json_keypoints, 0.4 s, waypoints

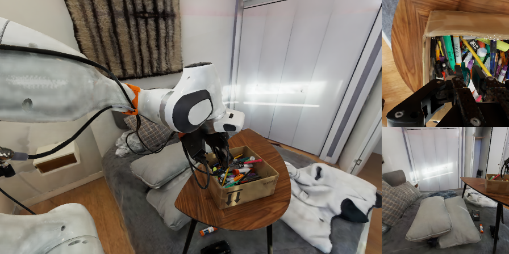R 423 -123 156, 22 -15 -96, 58 81 0, 14. Camera 22 -278 519, 72 52 -45, 58 -82 -2
{"arm": {"points": [397.0, -104.8, 271.9, 413.2, -137.4, 156.2, 433.2, -109.5, 156.3]}}

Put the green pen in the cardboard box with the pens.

{"arm": {"points": [438.9, -96.2, 227.9, 458.0, -123.0, 112.0, 470.0, -107.0, 112.0]}}
